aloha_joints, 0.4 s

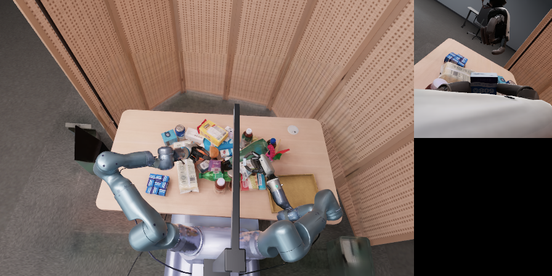R joints 33 -87 1 -93 -80 86 33, 387 -128 279, 2 99 -14, 85 5 52, 32, tips -26 95 111, -45 126 133, -46 75 91, -54 66 72, -70 68 55. L joints -63 -54 -38 -110 -68 37 44, 394 59 298, -6 -95 -29, 71 16 -68, 51, tips -3 88 125, 12 133 140, 18 75 88, 38 80 89, 57 85 83. Camera -96 35 1308, 51 3 -86, 7 -100 1
[-1.094, -0.945, -0.666, -1.924, -1.188, 0.638, 0.772, 0.51, -0.003, 0.088, 0.125, 0.012, 0.133, 0.140, 0.018, 0.075, 0.088, 0.038, 0.080, 0.089, 0.057, 0.085, 0.083, 0.575, -1.513, 0.011, -1.620, -1.401, 1.494, 0.582, 0.32, -0.026, 0.095, 0.111, -0.045, 0.126, 0.133, -0.046, 0.075, 0.091, -0.054, 0.066, 0.072, -0.070, 0.068, 0.055]

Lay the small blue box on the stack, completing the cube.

[-1.158, -1.151, -0.723, -1.884, -1.105, 0.710, 0.473, 0.58, -0.003, 0.088, 0.124, 0.012, 0.133, 0.140, 0.018, 0.075, 0.088, 0.038, 0.080, 0.089, 0.057, 0.085, 0.083, 0.642, -1.864, 0.110, -1.322, -1.462, 1.584, 0.701, 0.12, -0.026, 0.094, 0.111, -0.045, 0.126, 0.133, -0.046, 0.075, 0.091, -0.054, 0.066, 0.071, -0.070, 0.068, 0.055]
